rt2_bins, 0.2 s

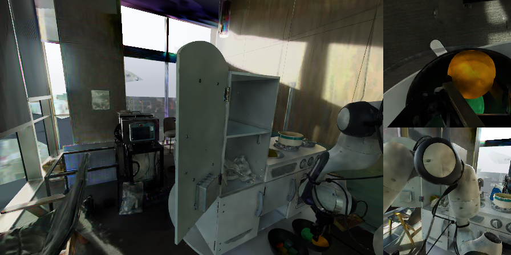R 321 -376 70, -1 1 -100, 12 99 1, 52. Camera 47 490 759, 87 -43 -23, -44 -90 3

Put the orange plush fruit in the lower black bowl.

0 128 128 128 128 128 127 47
